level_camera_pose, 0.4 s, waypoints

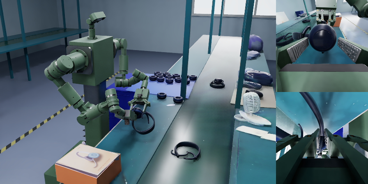R -33 760 1588, 26 54 80, -96 10 24, 12. L -7 742 1645, -19 38 -90, -97 7 24, 83. Camera 866, 0 34 94, 100 0 0
R492690647526554580404510524012 L498685661481538410403507524083

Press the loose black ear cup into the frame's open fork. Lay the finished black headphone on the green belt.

R492690647526554580404510524000 L500681670481538409403507523085
